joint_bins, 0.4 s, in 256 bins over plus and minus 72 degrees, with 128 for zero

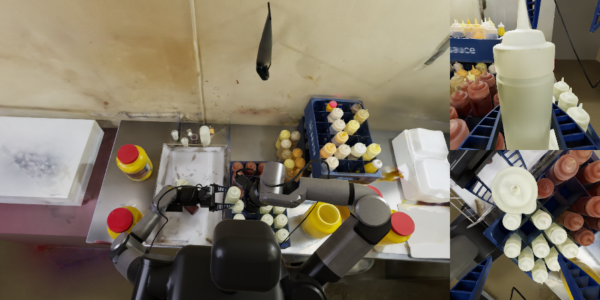R joints 57 -150 -90 -126 67 -70 121, 285 -93 371, 9 12 -99, 76 -65 -1, 83. L joints -21 39 -28 -92 -52 -58 2, 332 -12 273, 2 -100 -6, -100 -3 4, 55. Camera 4 28 1359, 47 0 -88, 4 -100 2

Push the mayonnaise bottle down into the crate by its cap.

124 128 132 128 126 130 127 210 128 123 128 126 125 130 127 34
